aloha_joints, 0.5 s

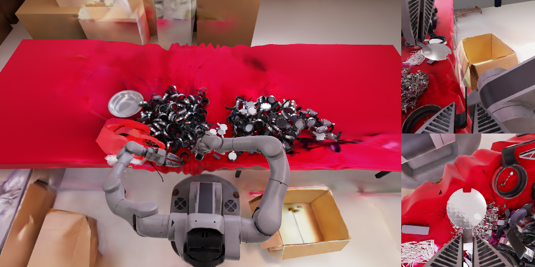R joints 20 -22 -120 -106 -2 -20 54, 550 33 118, 36 9 -93, 35 91 22, 13. L joints 42 58 64 -60 -40 -31 -76, 469 178 59, -1 -85 -53, -99 9 -12, 23. Camera -147 3 1425, 53 3 -85, 5 -100 0
[0.742, 1.021, 1.118, -1.053, -0.690, -0.535, -1.328, 0.19, 0.350, -0.378, -2.088, -1.851, -0.042, -0.352, 0.938, 0.11]

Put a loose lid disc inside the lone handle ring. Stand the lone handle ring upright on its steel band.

[0.757, 1.138, 1.129, -1.167, -0.734, -0.519, -1.295, 0.20, 0.337, -0.352, -2.075, -1.818, -0.038, -0.349, 0.944, 0.00]
